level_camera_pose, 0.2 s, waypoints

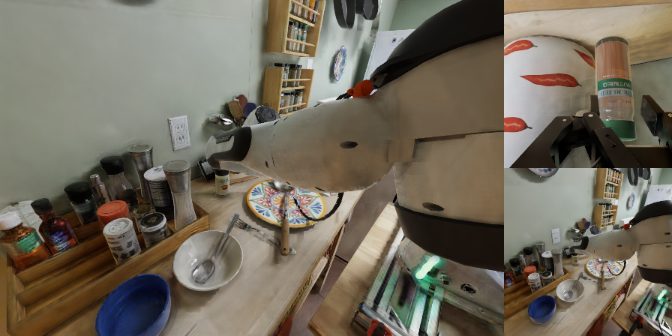R -52 321 723, -28 64 71, -93 0 -37, 47. Camera 407, 2 46 89, 100 -4 0
R487580431472564571407500463047

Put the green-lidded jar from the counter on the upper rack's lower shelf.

R486582433470564571408500461047
